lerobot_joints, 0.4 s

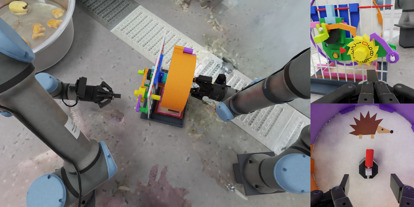R joints -62 -122 -140 -97 -129 284, 409 -117 202, 38 93 1, -23 10 -97, 62. L joints -60 -126 -126 -96 37 -190, 383 203 165, -10 -99 -14, -99 11 -3, 1. Camera 43 84 973, 34 -6 -94, -8 -100 3
{"right_j1.pos": -61.7, "right_j2.pos": -121.9, "right_j3.pos": -140.1, "right_j4.pos": -97.5, "right_j5.pos": -129.3, "right_j6.pos": 284.1, "right_grip.pos": 71, "left_j1.pos": -59.7, "left_j2.pos": -125.6, "left_j3.pos": -125.6, "left_j4.pos": -95.5, "left_j5.pos": 36.8, "left_j6.pos": -189.7, "left_grip.pos": 1}

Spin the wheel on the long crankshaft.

{"right_j1.pos": -63.9, "right_j2.pos": -121.4, "right_j3.pos": -142.0, "right_j4.pos": -96.0, "right_j5.pos": -130.2, "right_j6.pos": 284.1, "right_grip.pos": 71, "left_j1.pos": -59.7, "left_j2.pos": -125.6, "left_j3.pos": -125.6, "left_j4.pos": -95.5, "left_j5.pos": 36.8, "left_j6.pos": -189.7, "left_grip.pos": 0}
